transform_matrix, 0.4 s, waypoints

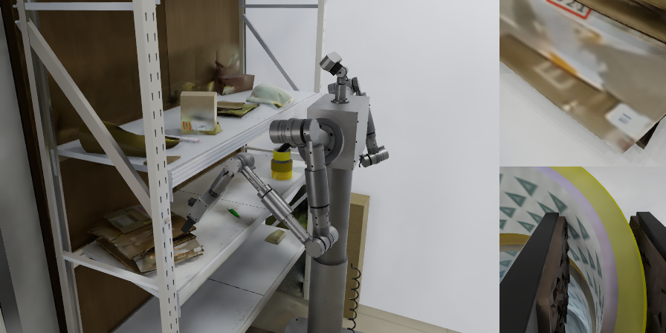R 358 -528 140, 73 22 -65, 29 -96 1, 18. L 366 444 158, 57 -1 -82, 2 -100 3, 78. Camera -350 1654 881, 35 -87 -34, -93 -38 0
right matrix: 0.618 0.290 0.731 0.358 0.194 -0.957 0.216 -0.528 0.762 0.009 -0.647 0.140; gripper: 0.018
left matrix: 0.820 0.023 0.572 0.366 0.036 -0.999 -0.011 0.444 0.571 0.029 -0.820 0.158; gripper: 0.078

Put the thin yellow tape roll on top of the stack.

right matrix: 0.618 0.290 0.731 0.358 0.194 -0.957 0.215 -0.528 0.762 0.009 -0.648 0.129; gripper: 0.010
